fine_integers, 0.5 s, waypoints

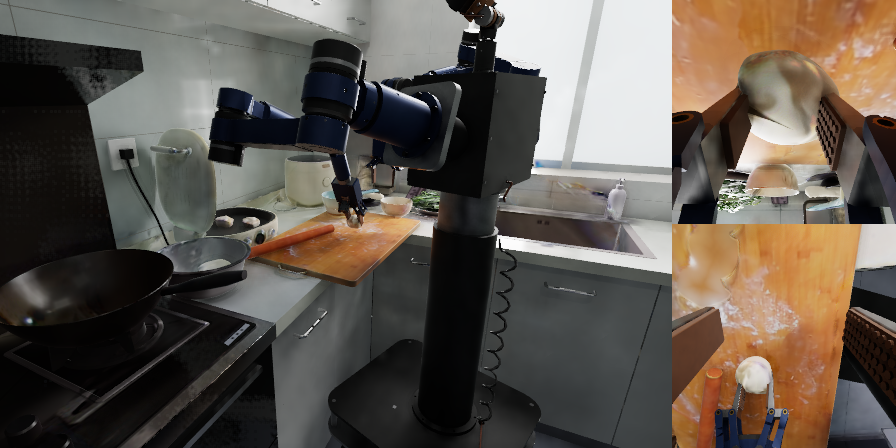R 369 -202 188, 1 0 -100, -97 -24 0, 71. L 377 -59 76, 13 -45 -88, 96 26 0, 35. Camera -453 883 490, 66 -68 -32, -71 -70 0
36882,-20173,18803,-24770,19311,-96,7132,37711,-5863,7642,16508,21619,-4093,3515

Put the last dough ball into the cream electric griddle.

36882,-20173,18803,-24762,19321,-96,7238,40993,-2936,15798,16490,21593,-4061,3281
